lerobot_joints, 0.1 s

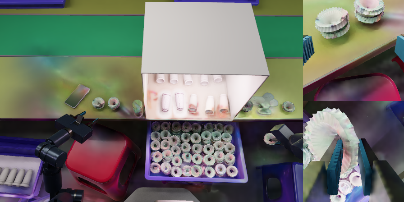R joints 148 -35 47 99 65 -99 -100, 421 -570 49, 27 -1 -96, -72 -66 -20, 14. L joints -105 -81 93 -133 -27 92 9, 520 385 109, 73 -38 -57, -48 -88 -4, 75. Camera 74 48 1158, 46 2 -89, 2 -100 -1
{"right_j1.pos": 148.2, "right_j2.pos": -35.4, "right_j3.pos": 46.8, "right_j4.pos": 99.2, "right_j5.pos": 65.4, "right_j6.pos": -98.9, "right_j7.pos": -99.8, "right_grip.pos": 16, "left_j1.pos": -105.3, "left_j2.pos": -80.8, "left_j3.pos": 93.4, "left_j4.pos": -132.9, "left_j5.pos": -27.3, "left_j6.pos": 92.2, "left_j7.pos": 8.7, "left_grip.pos": 81}

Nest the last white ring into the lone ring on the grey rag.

{"right_j1.pos": 152.5, "right_j2.pos": -36.4, "right_j3.pos": 48.1, "right_j4.pos": 91.7, "right_j5.pos": 61.6, "right_j6.pos": -97.3, "right_j7.pos": -92.8, "right_grip.pos": 0, "left_j1.pos": -105.4, "left_j2.pos": -80.6, "left_j3.pos": 93.5, "left_j4.pos": -134.1, "left_j5.pos": -27.3, "left_j6.pos": 93.7, "left_j7.pos": 7.6, "left_grip.pos": 80}
